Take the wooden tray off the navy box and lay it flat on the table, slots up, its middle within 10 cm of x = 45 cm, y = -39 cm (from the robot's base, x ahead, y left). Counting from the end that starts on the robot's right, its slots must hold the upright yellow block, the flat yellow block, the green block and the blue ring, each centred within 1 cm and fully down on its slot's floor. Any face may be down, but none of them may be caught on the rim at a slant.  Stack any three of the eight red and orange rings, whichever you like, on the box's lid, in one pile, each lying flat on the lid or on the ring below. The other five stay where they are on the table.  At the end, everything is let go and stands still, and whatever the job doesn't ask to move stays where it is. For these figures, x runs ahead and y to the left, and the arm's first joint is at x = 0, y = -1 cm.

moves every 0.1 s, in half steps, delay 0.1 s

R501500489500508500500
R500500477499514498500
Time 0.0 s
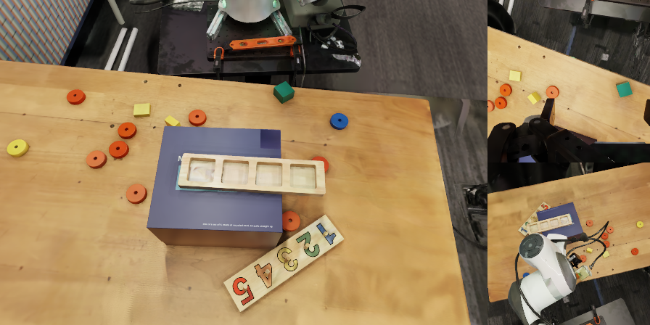C563 R507564367477597513596520521083e508496476

R501500453497530497500
R501498430496542495500
R503496412495550493500
R506496401495554491500
R506496396495556491500
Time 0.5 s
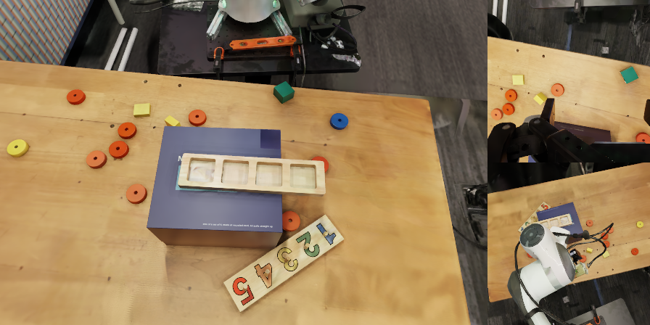C563 R507565358481597515598519499083e508495468

R508496396495556491500
R509496397495556491500
R509496397495556491500
R507498398494556494500
R507498398494558494500
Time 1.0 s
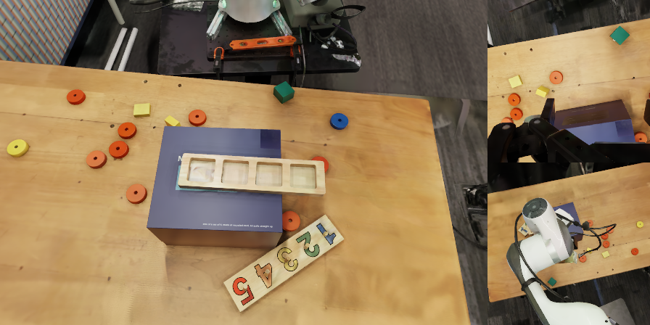C563 R507565342490598515593515466083e508495452

R508502400494558494500
R508504400494558494500
R508508400492556494500
R508512400492556494500
R506518403492556494500
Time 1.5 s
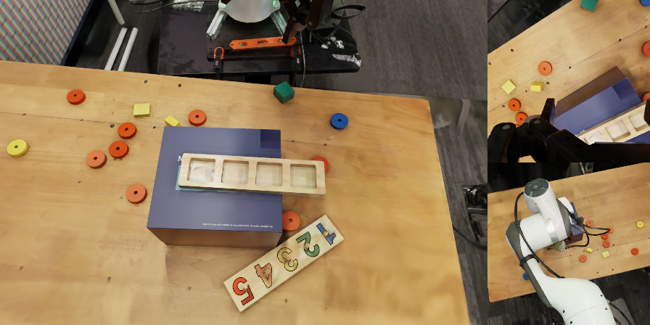C563 R508567327496599513576511436083e507497438

R505522403492556496500
R503528406492558496500
R504532408492558496500
R504540414492558496500
R505546418493556498500
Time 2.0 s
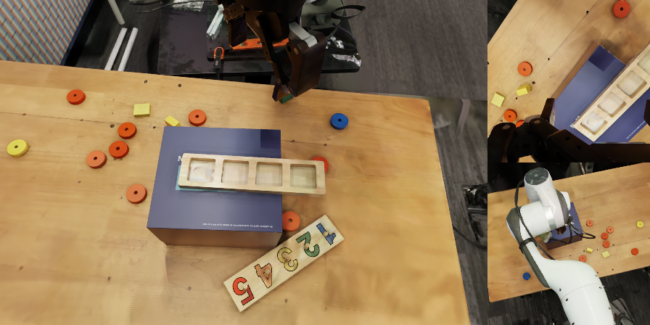C563 R508573313499600509553508415083e506501428

R504552427493556498500
R506558432491556499500
R508564442492556501500
R507568453492556501500
R507570466494554502500
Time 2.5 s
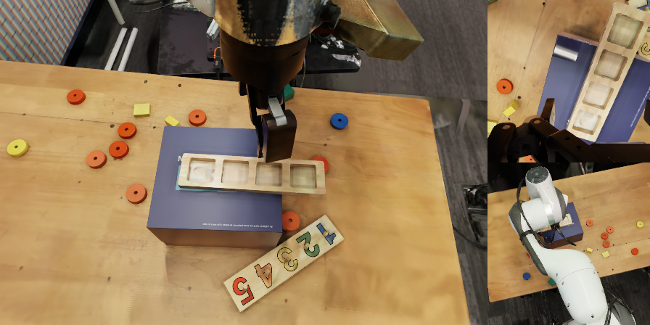C563 R508585301501600503518503402083e506505419

R505568477494548502500
R502558487496540501500
R501548496496526501500
R497538499498516501500
R498530501498508501500
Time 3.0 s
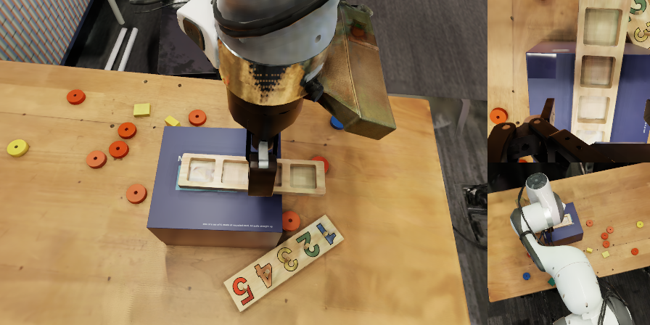C563 R509596298500600501496501400083e506508415

R499526503
R501524502
R501522502
R500522500
R500522500
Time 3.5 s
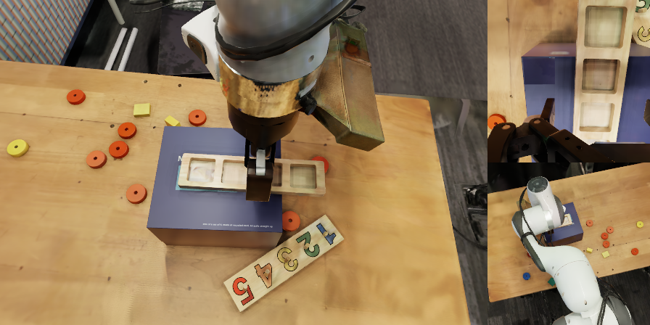C563 R509600298500600501496501400083e506508415

R500516500
R500510500
R500506500
hold
hold
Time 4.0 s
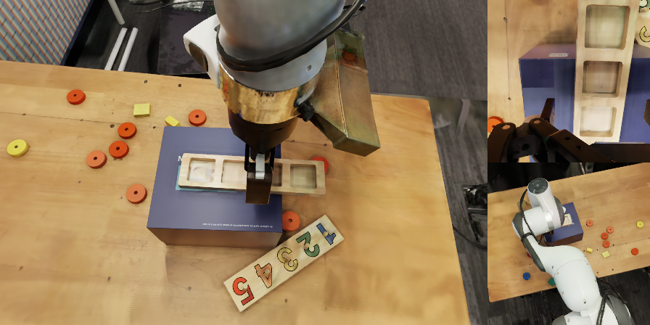C563 R508602298500600501495501400083e506508415

hold
hold
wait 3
R497508499
R494518496
R492526494
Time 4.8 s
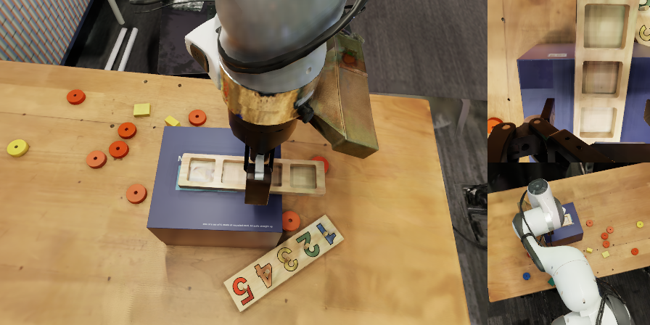C563 R508602298500600500494500400083e506508414

R491530493500496500500
R493526492
R495520493
R496512495
R496506495
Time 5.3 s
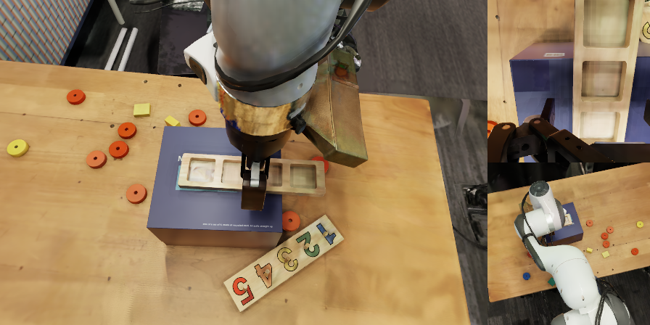C563 R507607297500600500494500400083e506509413

R497504497
R497504497
R497504497
R497504497
R497502497500496500460
R497502497500496500460
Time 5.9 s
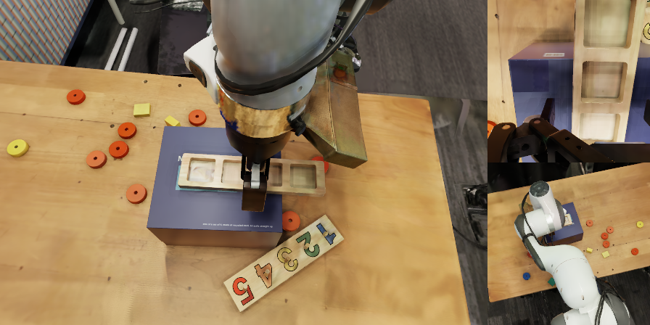C563 R507607297500600500495500400081e506509413

R497500497500498500460
R497498497500500500460
R499498498500500500460
R501498497500500500460
R501498497500500500460
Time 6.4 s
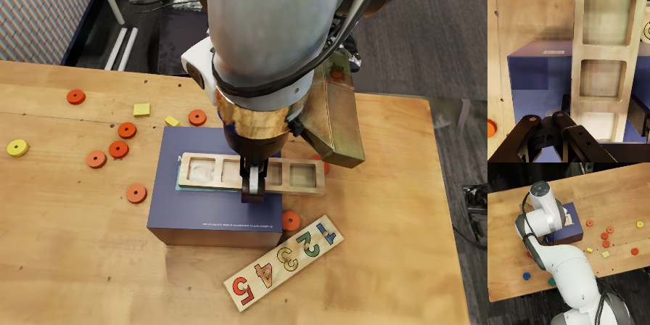C563 R507607297500600500496500400053e506509413

R501498497500500500460
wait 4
R500488500
R501478502
R478472516502494499490
R454468533502490499490
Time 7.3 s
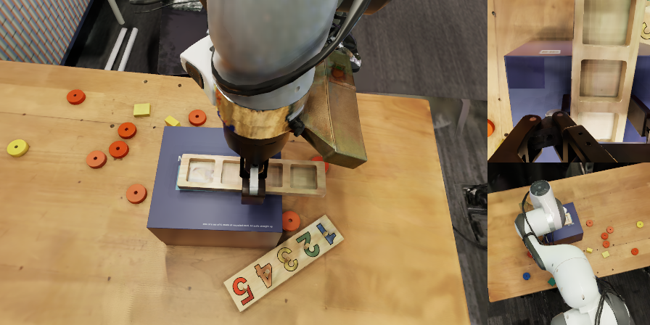C563 R507606296500600499497499400053e505509413

R433472551504482499490
R423474565504478499490
R421480576504474499490
R425486583504472499490
R428488584504472499490
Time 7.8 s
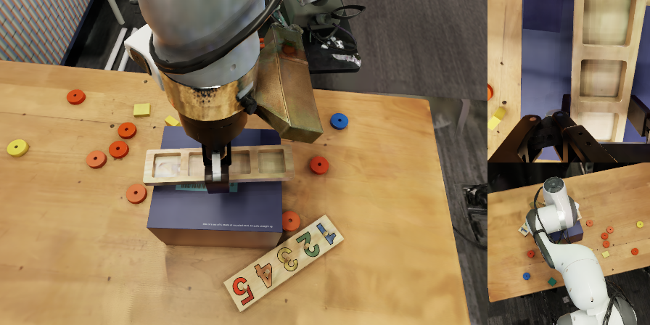C563 R493603300499600499509499400053e503507416

R430492584502470499490
R428494580502470499490
R429494577499470498490
R429496575497472499490
R428498574497472499490
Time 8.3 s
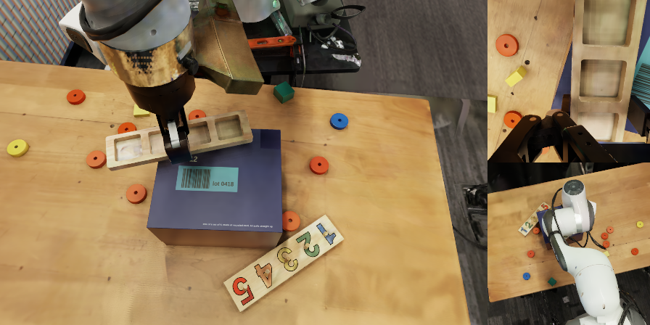C563 R477602311499600502529502404053e499503423

R430500573497472497490
R430502573497472497490
R432504572497472497490
R434506572497472497490
R435508569497472497490
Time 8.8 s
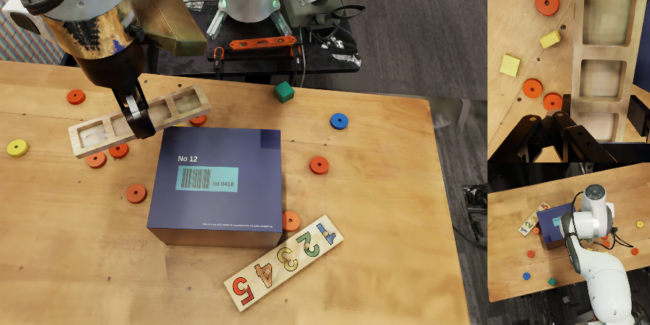C563 R461603320498600502547502412053e497501428

R437512568497472497490
R438514566497472497490
R438518566497470497490
R439522563496470495490
R439526563496472495490
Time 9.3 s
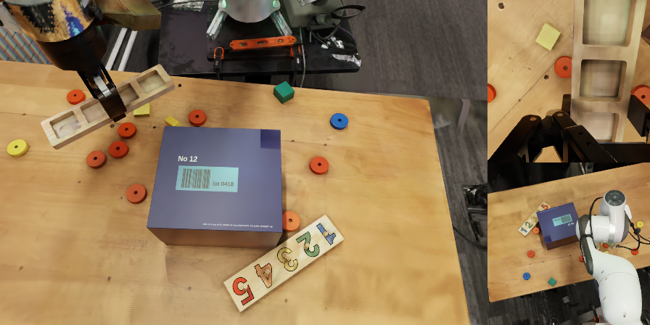C563 R446607329498600502563503422053e494501431

R443532560497472497490
R444538558497472497490
R449548554497472497490
R451558549497472497490
R457570540497472497490
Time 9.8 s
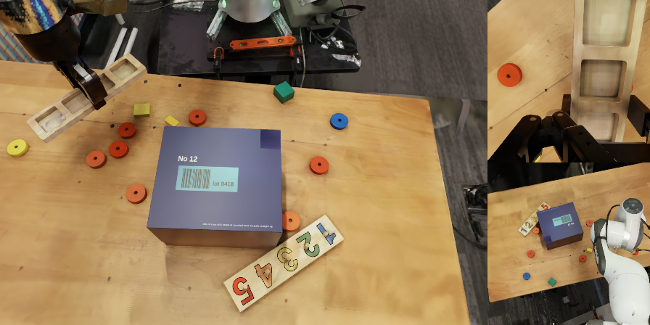C563 R433614339499600502576502435053e491501431

R461578535497472497490
R473580526497474497490
R484576520497478499490
R491564516497482499490
R498542511496488499490
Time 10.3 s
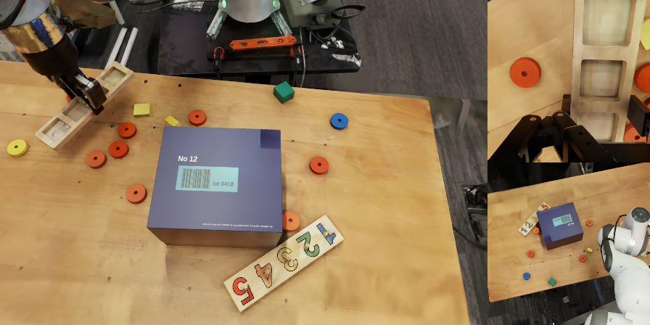C563 R427628343499600502586502449053e487504427

R501532510496494499490
R503526509
R505526509
R505524509
R505524509
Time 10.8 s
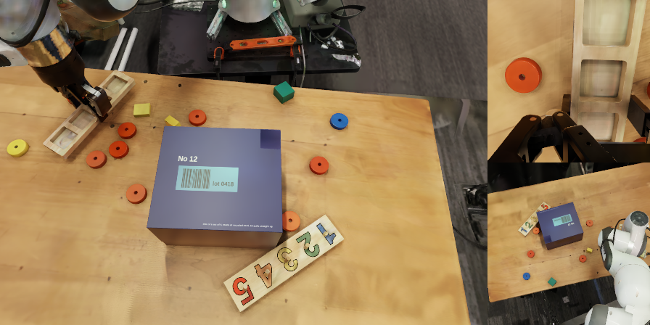C563 R426634343499600502588502452053e485506425

R505522509
R505522509
R505520509
R505514509
R505508509
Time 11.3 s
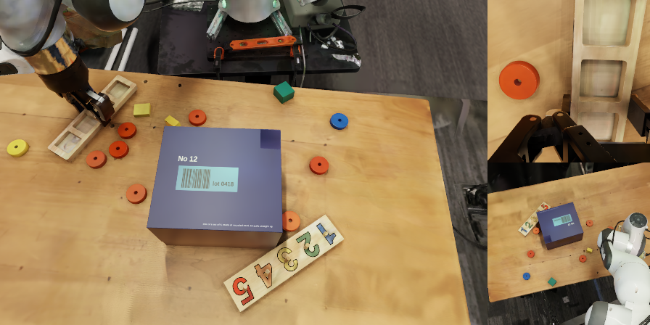C563 R426637343499600502588502452053e485507423

R505504509
R507502508
R506500511
R506500511
R506498511
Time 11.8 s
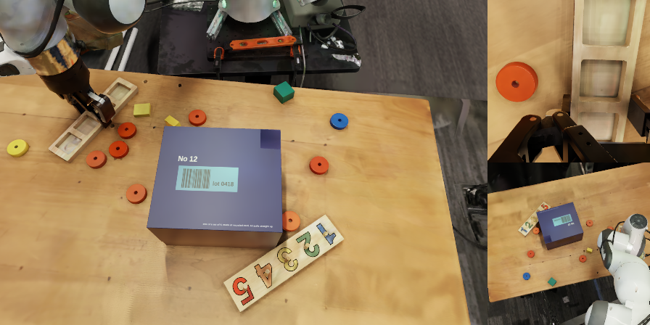C563 R426638343499600500587501451053e485507423

R506498511
R505498509
R504498505
hold
hold
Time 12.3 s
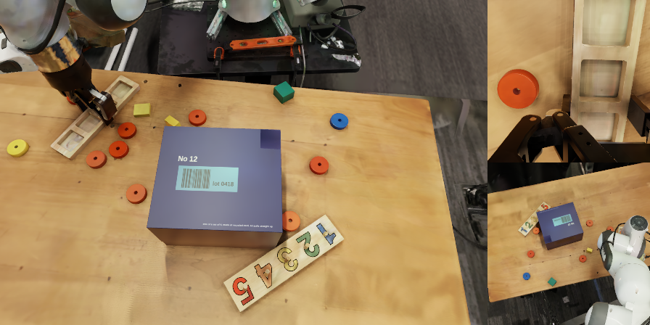C563 R427638344500600500587500451053e485506424

hold
hold
hold
hold
hold
hold
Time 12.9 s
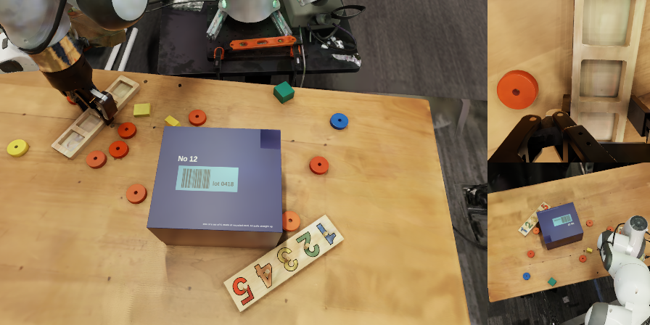C563 R427638344499600500587500451053e485506424

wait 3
R497498499500500500514
R497498499500500500514
R497498497500500500514
R499498496500500500509
hold
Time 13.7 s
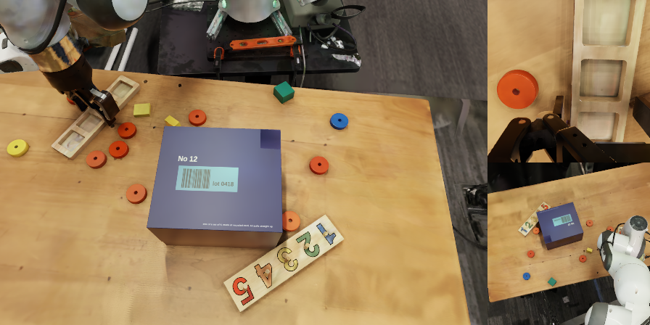C563 R427638344499600500587501451067e485506424

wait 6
R501490502
R503480501
R523464500501500497506
R547452501502500499506
R570452501500500500510
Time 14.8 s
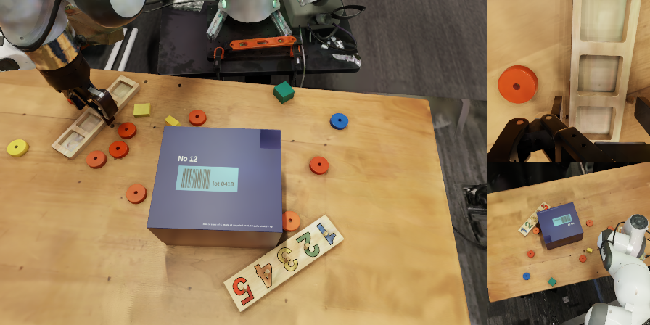C563 R428635343500600500588500452071e486505425

R588458503500502500505
R598472513501504502508
R601480518
R600486520
R600486518
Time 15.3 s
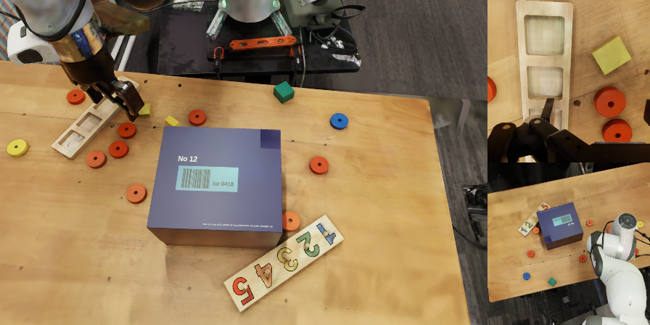C563 R443629341501600500588499452083e492502430

R597488517
R594488516
R594490516
R594492516
R594494514
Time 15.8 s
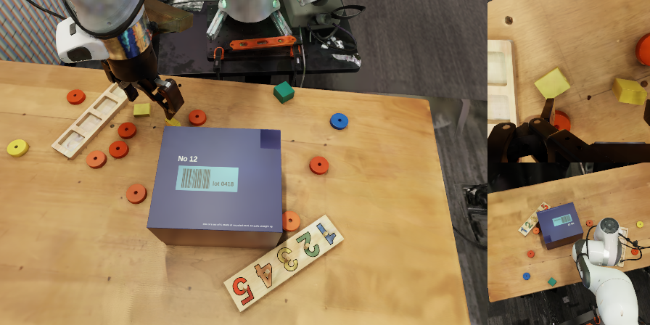C563 R461627341501600501588499452083e497499435

R593494512
R591496511
R591496511
R589496512
R588498510
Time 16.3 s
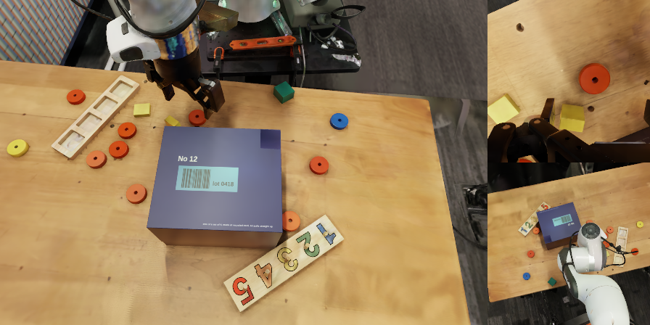C563 R481627341502600502588499452083e501497438

R588498510497502503500
R589498507495502504500
R589498507495504504500
R589500505495504504500
R589500505495504504500
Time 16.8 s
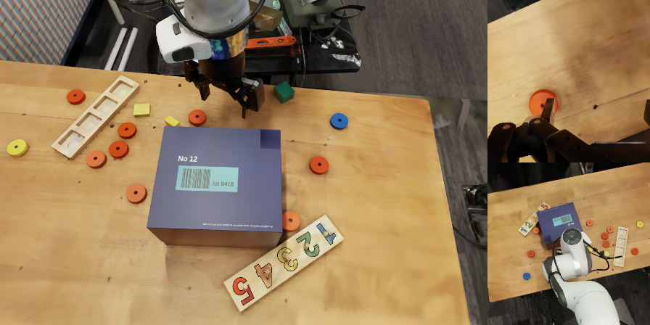C563 R498626342502600502588500453083e505497440

R588502503495504504500
R588502503495504504500
R588502503495504504500
R587504501495504504500
R587506501495504504500
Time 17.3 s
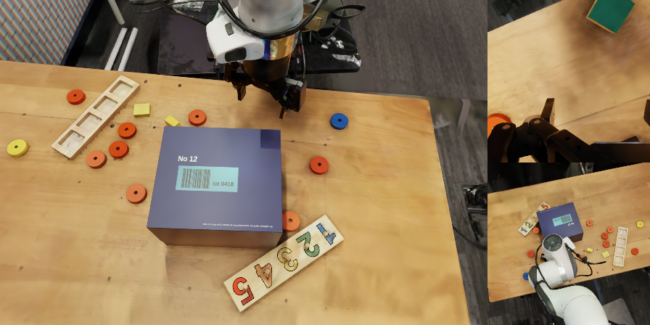C563 R514626342501600502588500453083e507497440

R588506497495504504500
R587508495495504504500
R588512493495504504500
R589514488497504503500
R592518485
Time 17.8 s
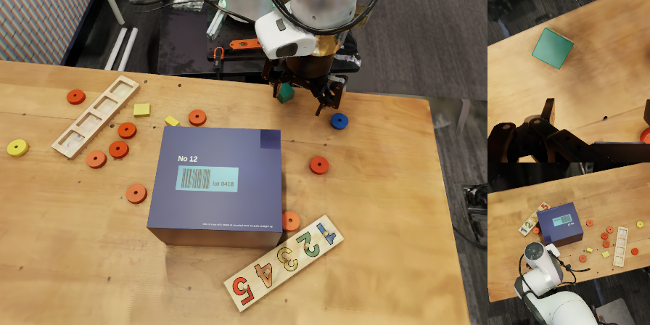C563 R533626344500600502588500453083e511497440

R591522481
R566520482
R557522482
R551524482
R552524484
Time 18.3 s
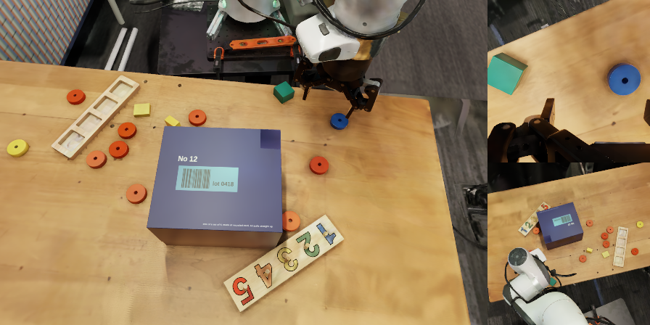C563 R546628343500600502588501452083e513498436

R543520485
R535526486
R524528485496504499500
R518532485496504499500
R516532486
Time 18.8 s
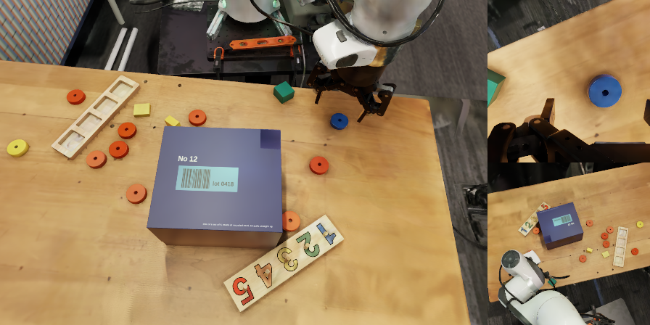C563 R551631343500600502588501452083e514499433

R517530488
R517528488
R519528487
R517524488
R513518489
